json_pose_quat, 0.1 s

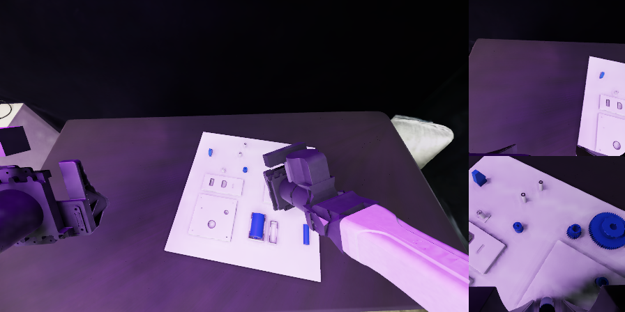R 393 -137 34, 62 19 -77, 29 -96 0, 33. L 333 243 231, 73 -1 -68, -1 -100 0, 74. Camera 210 -1 554, 52 -5 -85, -9 -100 0
{"right": {"position": [0.393, -0.137, 0.034], "rotation": [0.049, -0.929, -0.140, -0.339], "gripper": 0.033}, "left": {"position": [0.333, 0.243, 0.231], "rotation": [0.004, 0.917, -0.003, 0.400], "gripper": 0.074}}

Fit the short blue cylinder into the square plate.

{"right": {"position": [0.397, -0.136, 0.039], "rotation": [0.050, -0.927, -0.139, -0.346]}, "left": {"rotation": [0.004, 0.917, -0.003, 0.399]}}
